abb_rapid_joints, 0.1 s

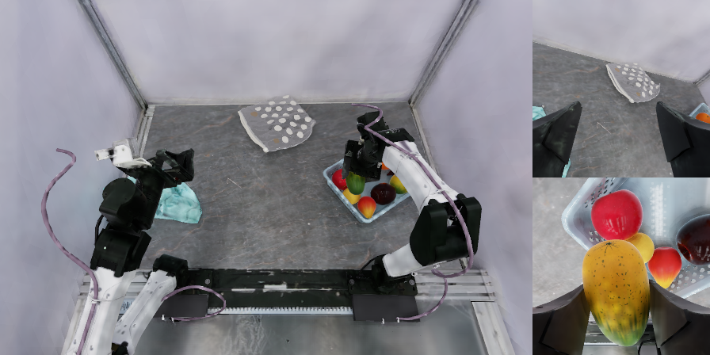R joints 11 86 71 -55 1 22, 299 -239 152, 33 4 -94, -18 -98 -11, 59. L joints -16 29 50 -23 -10 -22, 233 260 369, 100 -10 -2, -8 -92 38, 89. Camera -165 16 950, 50 2 -87, 0 -100 -3
T_ROB_R: MoveAbsJ [11.3,86.5,71.2,-55.1,0.7,22.1], vmax, fine, tool0;
T_ROB_R: g_MoveTo 58.6;
T_ROB_L: MoveAbsJ [-16.2,28.7,50.3,-22.7,-10.1,-22.4], vmax, fine, tool0;
T_ROB_L: g_MoveTo 89.0;

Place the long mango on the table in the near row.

T_ROB_R: MoveAbsJ [18.5,80.7,66.4,-56.8,4.5,31.6], vmax, fine, tool0;
T_ROB_R: g_MoveTo 51.8;
